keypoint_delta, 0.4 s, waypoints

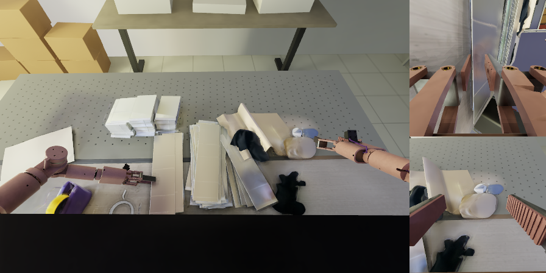R 448 598 382, -2 69 73, 100 3 1, 81. L -221 780 291, 84 53 8, 53 -85 6, 20. Base. Head 0 57. Camera 807, 0 84 55, 100 0 0

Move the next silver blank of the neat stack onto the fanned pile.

R500500500500500500500500500 L506488503489517499511483501 E500500
